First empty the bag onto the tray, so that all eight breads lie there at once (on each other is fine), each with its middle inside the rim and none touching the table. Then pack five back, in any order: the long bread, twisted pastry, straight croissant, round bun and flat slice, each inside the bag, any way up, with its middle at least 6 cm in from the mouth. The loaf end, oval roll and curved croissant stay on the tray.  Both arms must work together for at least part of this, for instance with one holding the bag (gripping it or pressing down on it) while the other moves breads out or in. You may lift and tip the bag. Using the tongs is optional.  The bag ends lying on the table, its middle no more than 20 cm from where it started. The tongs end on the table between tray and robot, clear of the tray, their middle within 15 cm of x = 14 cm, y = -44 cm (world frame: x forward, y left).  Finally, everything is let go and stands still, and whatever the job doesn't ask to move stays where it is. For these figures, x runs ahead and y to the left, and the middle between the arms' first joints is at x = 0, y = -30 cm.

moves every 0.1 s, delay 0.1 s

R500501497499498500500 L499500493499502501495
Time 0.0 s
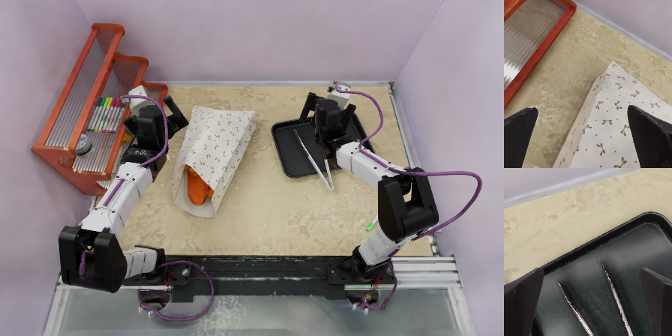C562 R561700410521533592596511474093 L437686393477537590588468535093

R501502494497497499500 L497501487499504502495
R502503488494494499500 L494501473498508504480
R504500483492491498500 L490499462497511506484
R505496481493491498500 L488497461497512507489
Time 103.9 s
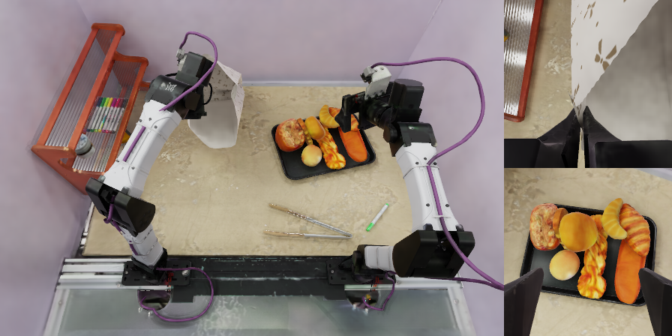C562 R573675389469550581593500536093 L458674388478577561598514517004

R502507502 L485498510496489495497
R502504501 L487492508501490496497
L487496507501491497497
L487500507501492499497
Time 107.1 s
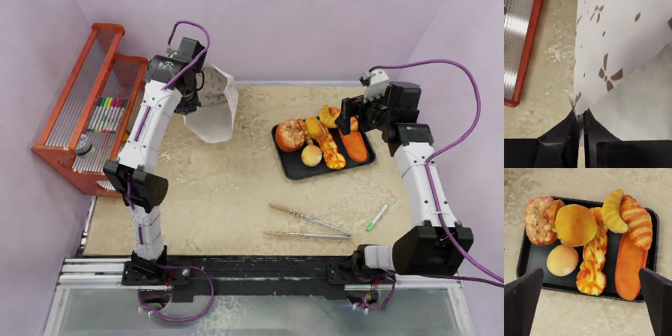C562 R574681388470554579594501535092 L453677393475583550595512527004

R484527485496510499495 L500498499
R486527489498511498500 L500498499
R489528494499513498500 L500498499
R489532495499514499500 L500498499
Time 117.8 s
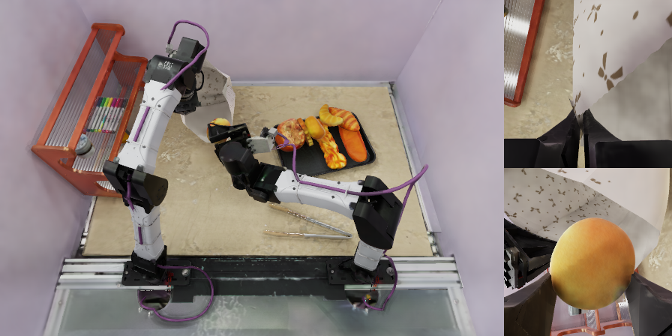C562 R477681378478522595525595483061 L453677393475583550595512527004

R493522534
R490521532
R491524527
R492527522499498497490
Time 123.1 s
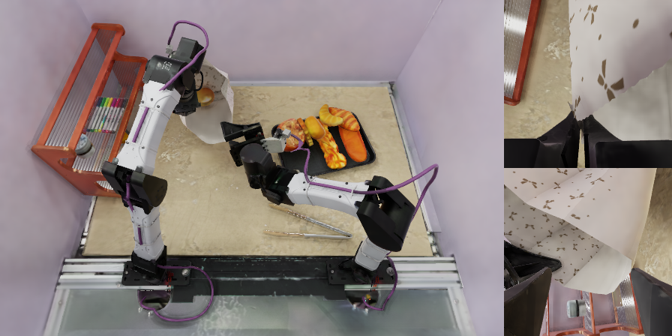C562 R489687379474521594528595486072 L453676393476583551596511526004

R538480505507489492495 L499503502
R535474502509487493500 L500504500
R530476501509487493500 L501504500
R531479502509487492500 L501504500
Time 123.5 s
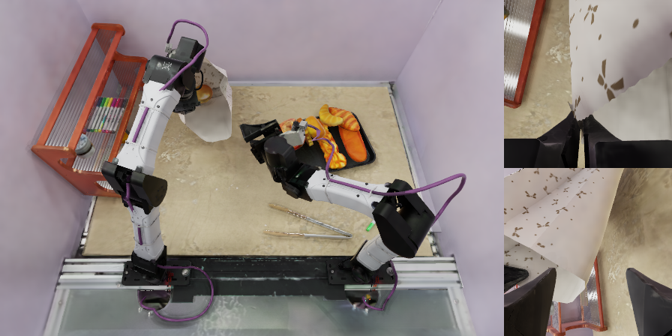C562 R504690383471526592542590488068 L453676393475582551596512527004

R531481502509486491500 L500504500
R530482501509486491500 L501504500
R532482502510486490494 L500504500
R531481502510485490494 L501504500
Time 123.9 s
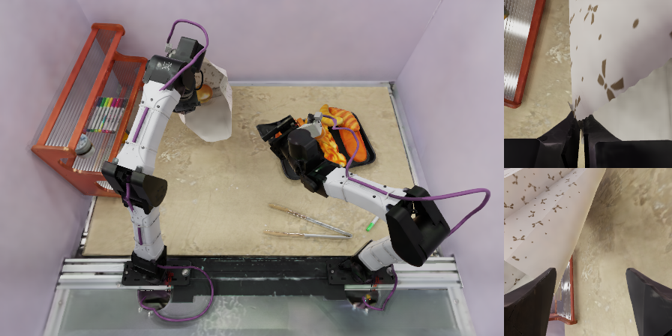C562 R516694386467531589555583491066 L453676393475582551596512527004

R529482502510485490500 L501503500
R531483502511486490500 L501503500
R531484502511485489500 L501503500
R530485502512485489500 L500503500
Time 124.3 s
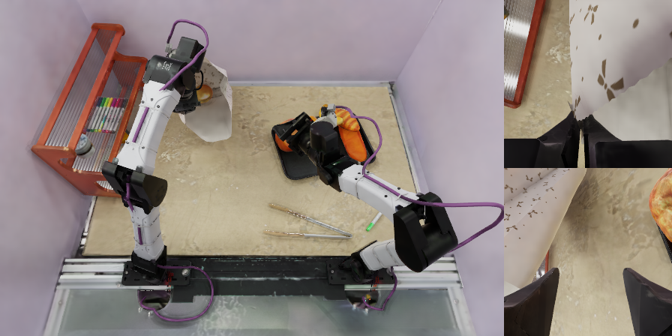C562 R529698388463537585566575496062 L453676393475583551596512527004

R531484504512485489500
R531484504513484488500
R530484504513484488500
R531485505513484487500
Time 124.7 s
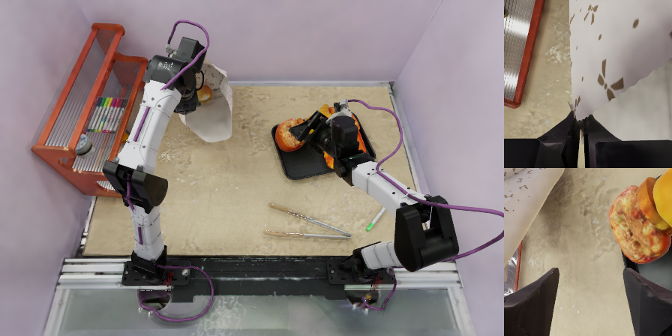C562 R543702390461542582576565503062 L453677393475583550596512527004

R530484507513484486500
R528484510513484486500
R529483514513484486500
R530482518514483485500
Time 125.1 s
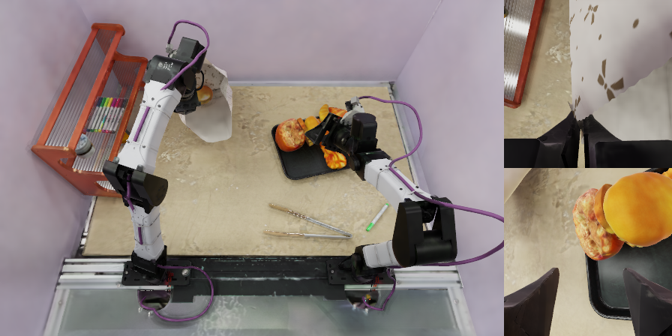C562 R556706391458547578583555511062 L453677393475583550596512527004

R529481518514484486500
R531481519514484485500
R531482520513483484500
R530482520513484484500
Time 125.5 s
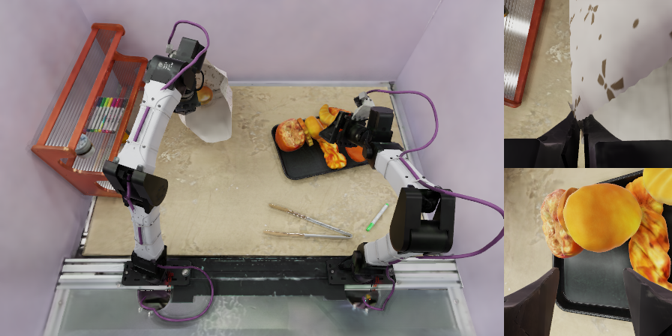C562 R568709395457552574588543521062 L453677393475583550596512527004

R531483521513484484500
R532485520512484483500
R530484521512484484500
R533485522511484483500
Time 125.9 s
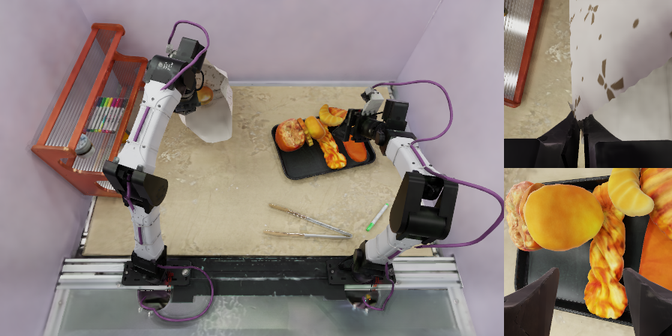C562 R580711399457557570590530531062 L453677393476583550596512527004

R532485521511485483500
R530486520511485484500
R520484516510488488500
R516483515510489490500
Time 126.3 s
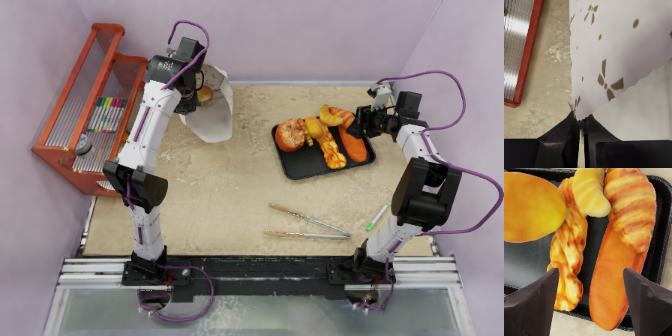C562 R591713402458562566590517541062 L453677393476583550596512527004

R513482515510490492500
R513480517511491492500
R513480517510492493500
R510480516510493494500
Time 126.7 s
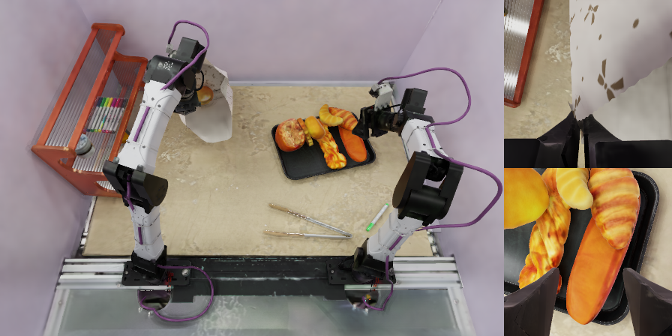C562 R596715403458565563588511546062 L453677393476583550596512527004

R508479516510494495500
R508479515510494495500
R508479516510495496500
R508479517510495496500
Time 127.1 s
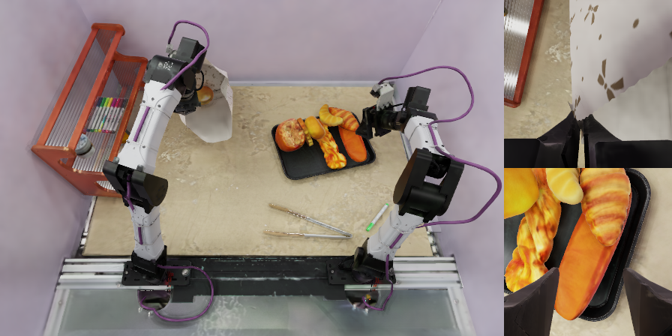C562 R599715404459567562586508550062 L453677393476583550596512527004

R506479516510496496500
R503478515510496497500
R501477514510497498500
R501477515510497499500
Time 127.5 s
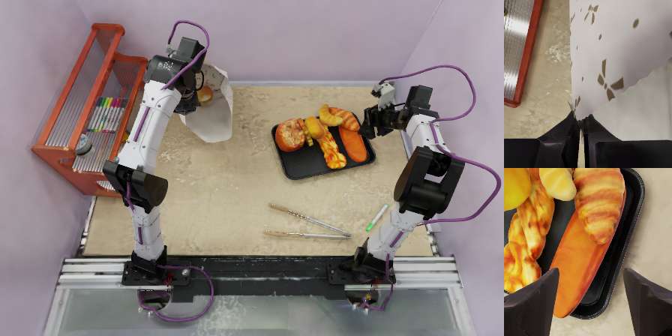C562 R600716405459568561586506551062 L453677393476583550596512527004

R501477515510498499500
R500477515510498499500
R499479513509498499500
R499482511508499499500
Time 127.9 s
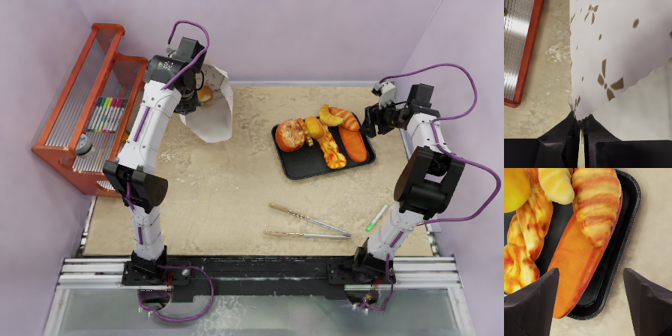C562 R601713406459566563585504552062 L453677393476583550596512527004

R499486508506499499500
R499490504504499499500
R499492502
R499494500
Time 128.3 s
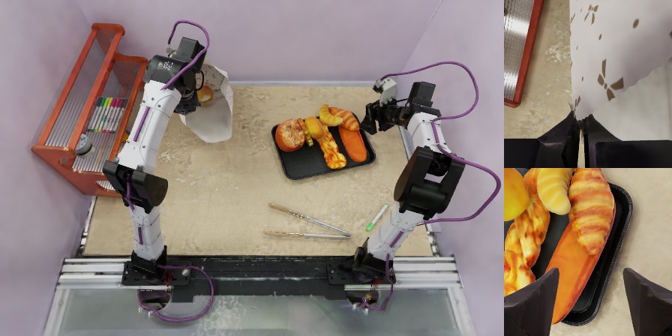C562 R601712408458563565585501553062 L453677393476583550596512527004

R499495500
R499495499
R499495499
R499496499
R500498499
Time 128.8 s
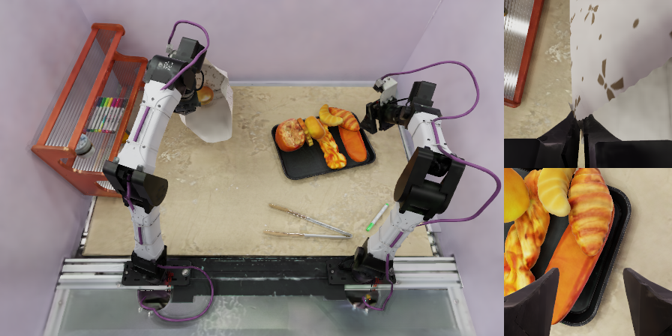C562 R601710409458563566585500553062 L453677393476583550596512527004

hold
R500502499
R500503499
R500502499
R500502499
R500502499
R500503499
R501503499
R500503499
R499507502500500501500 L500500499
R497513504 L499499498
R494525510501498503500 L498499496
R491538515502497504500 L497498495500501500497
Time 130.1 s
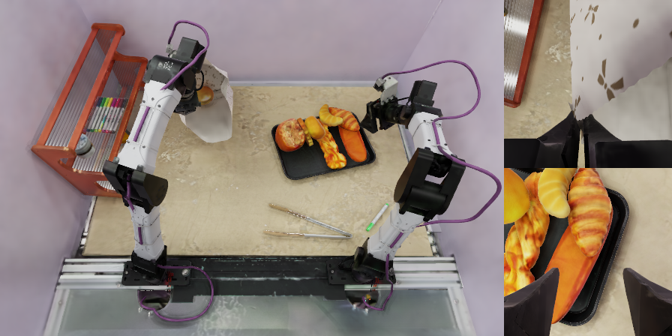C562 R601709409459562567584498553062 L453677393476583550596512527004

R488551517501496506505 L495497491499502500497
R484560516499496507505 L493496488
R484554514499497506500 L491494484499503500497
R484544513500498505500 L489493482499504500497
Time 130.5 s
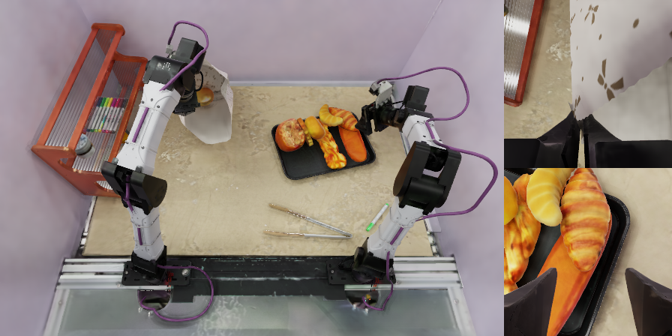C562 R599721414455560567583500556067 L452676391476583550596513525004

R486535511500498504500 L488492481499505500497
R487532509500499504500 L488492480498505500497
R489531504498499504500 L488493480498505499497
R490528501497500504500 L488494479497506500497
